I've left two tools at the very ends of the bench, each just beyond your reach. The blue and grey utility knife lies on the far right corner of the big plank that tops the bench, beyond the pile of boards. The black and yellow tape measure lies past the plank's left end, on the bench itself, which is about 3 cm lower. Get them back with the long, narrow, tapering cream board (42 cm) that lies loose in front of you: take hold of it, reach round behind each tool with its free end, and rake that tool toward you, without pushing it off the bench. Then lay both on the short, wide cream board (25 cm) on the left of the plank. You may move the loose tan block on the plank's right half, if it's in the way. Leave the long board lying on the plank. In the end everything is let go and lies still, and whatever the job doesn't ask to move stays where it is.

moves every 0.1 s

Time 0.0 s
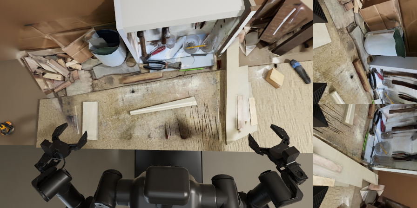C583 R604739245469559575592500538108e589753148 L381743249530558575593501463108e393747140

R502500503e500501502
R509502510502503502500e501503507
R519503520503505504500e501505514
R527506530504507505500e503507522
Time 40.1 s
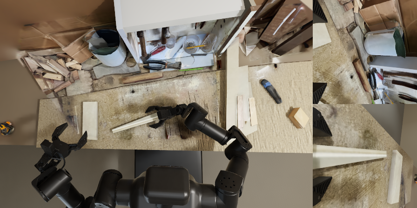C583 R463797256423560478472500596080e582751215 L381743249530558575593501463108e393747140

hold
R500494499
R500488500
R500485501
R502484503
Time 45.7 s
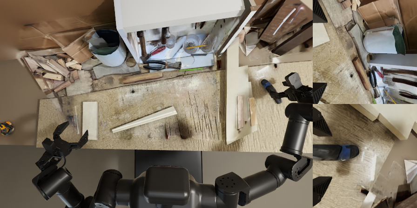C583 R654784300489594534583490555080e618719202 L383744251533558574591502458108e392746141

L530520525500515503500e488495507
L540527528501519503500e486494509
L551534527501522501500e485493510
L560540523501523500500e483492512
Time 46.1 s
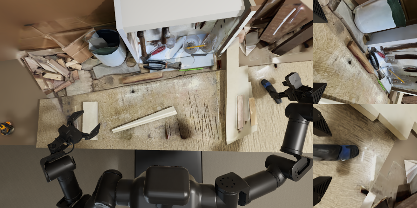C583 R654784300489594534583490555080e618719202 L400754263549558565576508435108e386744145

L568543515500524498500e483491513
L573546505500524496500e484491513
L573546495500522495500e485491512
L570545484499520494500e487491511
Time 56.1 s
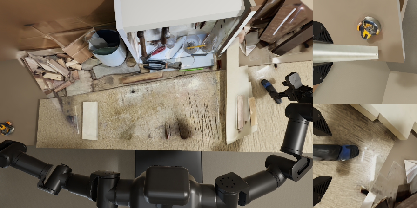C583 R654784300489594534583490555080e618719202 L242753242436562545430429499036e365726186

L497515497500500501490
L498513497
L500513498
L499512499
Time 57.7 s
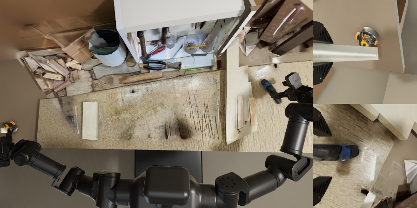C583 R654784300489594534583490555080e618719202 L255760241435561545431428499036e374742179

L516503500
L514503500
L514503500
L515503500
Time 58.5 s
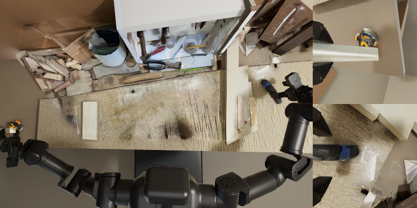C583 R654784300489594534583490555080e618719202 L266760241435561545431428499036e380749175

L517504501
L514504502
L514504502
L516504501
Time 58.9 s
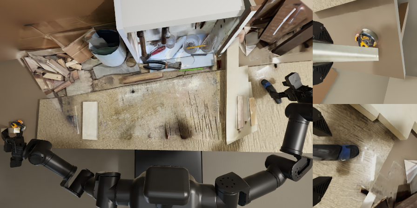C583 R654784300489594534583490555080e618719202 L272759241435561545431428499036e383752174

L518504501
L518504502
L517504502
L517505502
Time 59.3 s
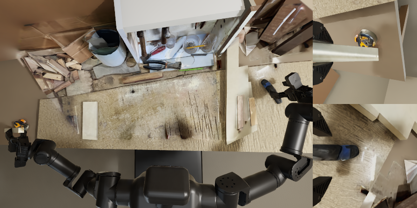C583 R654784300489594534583490555080e618719202 L278759241435561545431428499036e386755172

L518505501
L515505501
L515504502
L516504502
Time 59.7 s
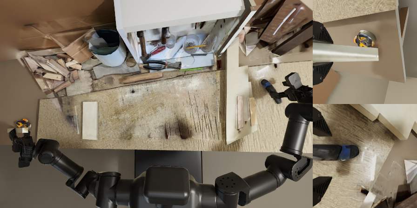C583 R654784300489594534583490555080e618719202 L283759241435561545431428499036e389757171

L518505502
L518505502
L518504502
L518504502
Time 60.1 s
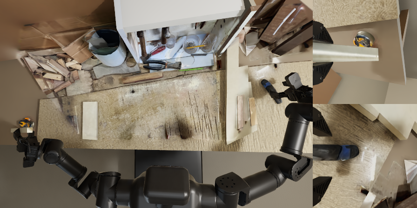C583 R654784300489594534583490555080e618719202 L289760241435561545431428499036e392759170

L517504502
L514504502
L506499501
L500493501
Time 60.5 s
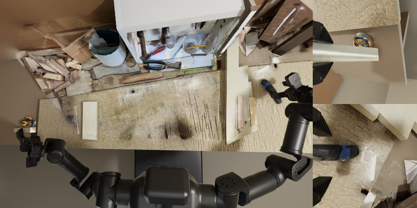C583 R654784300489594534583490555080e618719202 L293759241436562545431428499036e393759169

L497491501
L497488500
L499486499e489491496
L499483500e488490495
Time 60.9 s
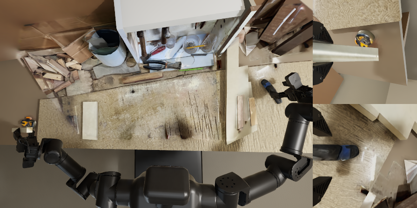C583 R654784300489594534583490555080e618719202 L292755241436562546430429499036e390757169

L500484500
L500485500
L500484499
L499483499
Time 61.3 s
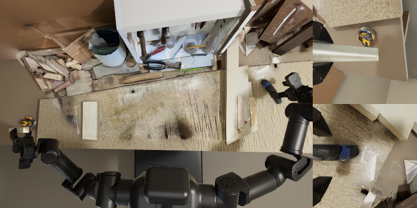C583 R654784300489594534583490555080e618719202 L292749241436562546430429500036e386754169

L499486499e488487492
L499492499e491490492
L500497499
hold
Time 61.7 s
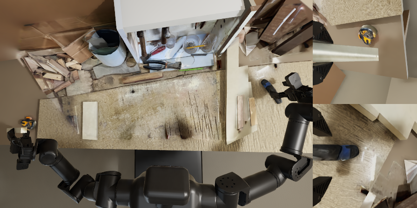C583 R654784300489594534583490555080e618719202 L292746241436562546430428499036e383751167

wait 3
L499498500498500502490e499499498
L497494500494501509490e498496493
L496486502488502518490e497493486
L500481508482505525490e495489480
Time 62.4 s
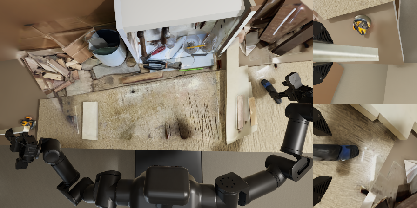C583 R654784300489594534583490555081e618719202 L290741241426554540445417509036e382749163

L508476519478510532490e494484475
L522477531475515537490e493480470
L541484544473521539490e492475469
L564497556473528538490e492471469
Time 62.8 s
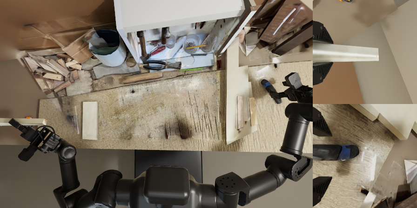C583 R654784300489594534583490555081e618719202 L302730255414521546501410544036e380741152

L588515560474534536490e492468471
L611535554475539532490e492465473
L628554540477542526490e493463476
L636567519479543520490e493463480
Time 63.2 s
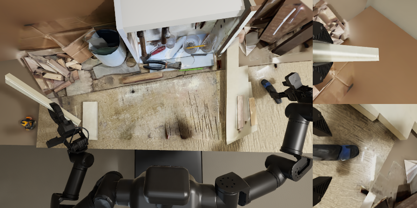C583 R654784300489594534583490555081e618719202 L341739274440506579560438550036e377729142

L638571497480543513490e494464484
L630568476482539507490e495465487
L616556463485534503490e495469491
L595543458488528500490e496475494
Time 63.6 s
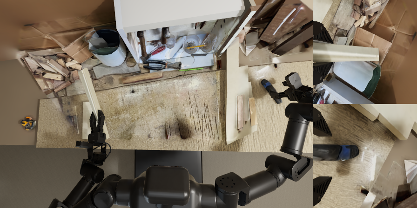C583 R654784300489594534583490555081e618719202 L399766265495523597589458515036e374715137

L569529463491521498490e497480496
L539516476494512498490e498488498
L515506490498504500490e499496499
L503500498
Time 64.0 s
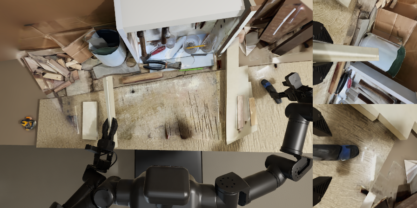C583 R654784300489594534583490555081e618719202 L414772257510530595590458504036e374710136

hold
L498499501
L498499501
L498499501
hold
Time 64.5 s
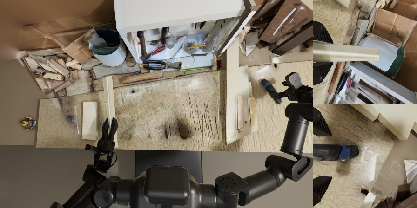C583 R654784300489594534583490555081e618719202 L414772257510529595590458504036e373710137

L503501503500503501490e497500504
L514505508501510504490e490501515
L527509515502521508490e481502531
L536514520503529511490e476502545
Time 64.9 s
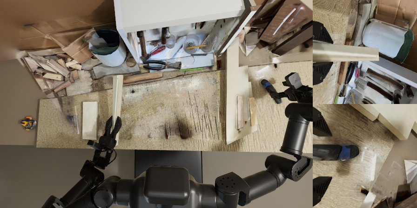C583 R654784300489594534583490555081e618719202 L422775261527529592592464484036e369710146

L539516523504534514490e475501557
L540519524504537516490e477499566
L535518525504538517490e482495570
L529515526504536517490e489492570
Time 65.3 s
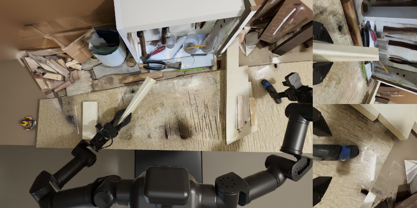C583 R654784300489594534583490555081e618719202 L439783268564535568575484436036e361709171

L522511527504531516490e495490565
L517506525503525514490e500490556
L512503520502519511490e503491542
L507501513502511507490e503495525
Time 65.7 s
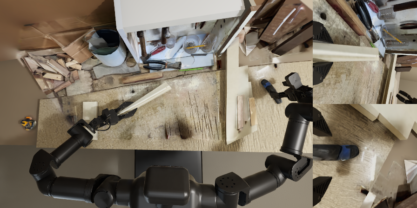C583 R654784300489594534583490555081e618719202 L446785276576545546553498415036e361706191

L501501506501504503490e501497510
L499501502
hold
hold
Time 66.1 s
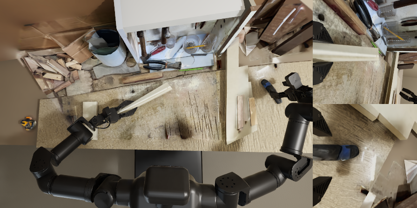C583 R654784300489594534583490555081e618719202 L446785278577547544550500413036e361706194

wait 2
L500506500
L500512500
L499518498
L499518498
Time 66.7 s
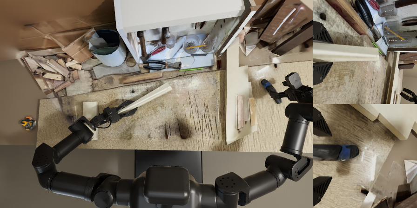C583 R654784300489594534583490555081e618719202 L447789278577546544550500413036e362706199

L499518498499499501490
L499518498
L499514498
L499511498
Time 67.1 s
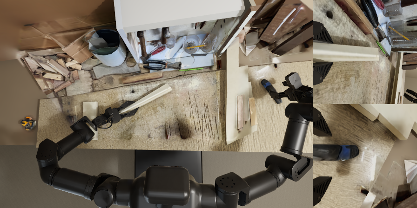C583 R654784300489594534583490555081e618719202 L447794278577547544550500413036e364707203

L499509499
L500507499499500500540
L500504499499499500540
L499502499499499500540
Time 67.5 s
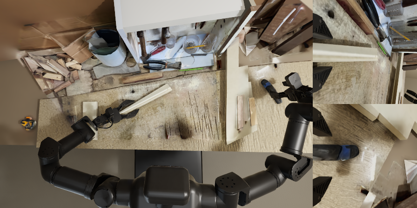C583 R654784300489594534583490555081e618719202 L447795278577546545551500414063e364707205

L499503498499500501540
L499503498499500501538
L499502498500500500528
L499502499500500500516
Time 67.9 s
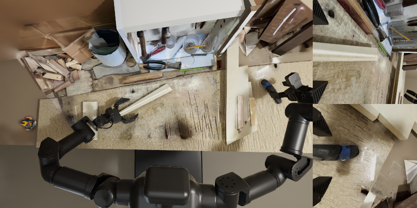C583 R654784300489594534583490555081e618719202 L447796278577546545551500414105e364707205

L499503499499500501505
hold
hold
hold
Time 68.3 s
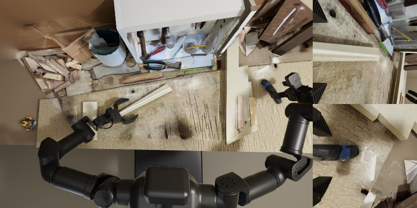C583 R654784300489594534583490555081e618719202 L447796277576547544551499414108e364707204

L499494500
L499488500
L501484501
L502483501
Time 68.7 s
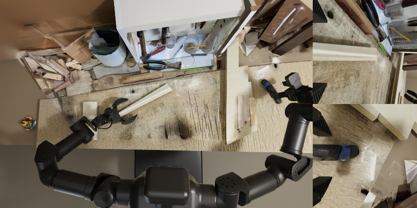C583 R654784300489594534583490555081e618719202 L446792277576548544551499414108e363706200

L501483501
L501482502
L501482502
L501482502
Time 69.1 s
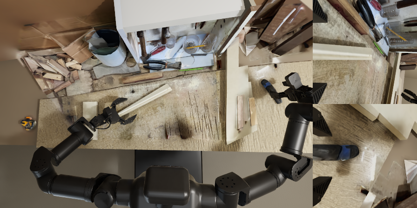C583 R654784300489594534583490555081e618719202 L446786277576548544551499414108e361706194

L501488502
L501494502
hold
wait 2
L482499516502495502500e499500496
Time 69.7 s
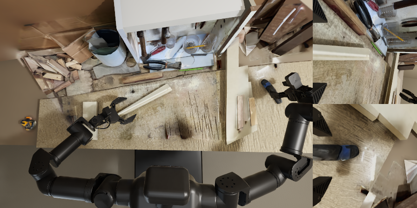C583 R654784300489594534583490555081e618719202 L446784277576547544551499414108e361706192

L430495553506481508500e498501485
L356484588510462515500e497505469
L391484561507472511500e498505477
L358468552508465509500e501511473
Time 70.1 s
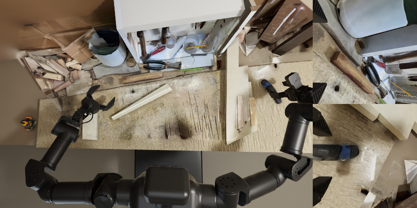C583 R654784300489594534583490555081e618719202 L403779304544551574579517441108e360707183

L399479531505475505500e501508482
L337466522508459505500e503516473
L393477508505473503500e503512482
L344474484505460500500e506520476
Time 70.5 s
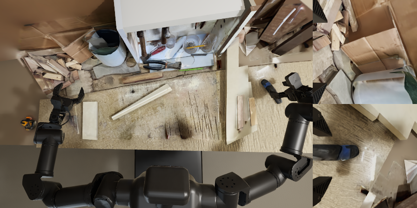C583 R654784300489594534583490555081e618719202 L355770311507547588594525479108e361712174

L328482455504453495500e510528475
L373490459503465495500e508521482
L420501459503476493500e507517490
L440502465502481494500e506514493
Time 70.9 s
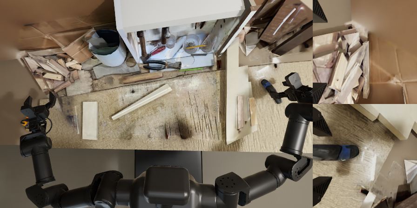C583 R654784300489594534583490555081e618719202 L303767295466545583594517529108e364720167

L459507472500487496500e504510494
L492498496501497500500
L499497501
hold
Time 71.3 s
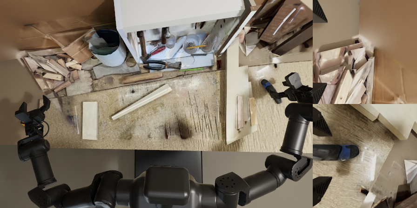C583 R654784300489594534583490555081e618719202 L297767291461545580592516536108e365723166

hold
hold
L491502496499497499500e500501502
L468507484498490497500e500503507
L442514467496482495500e500505512
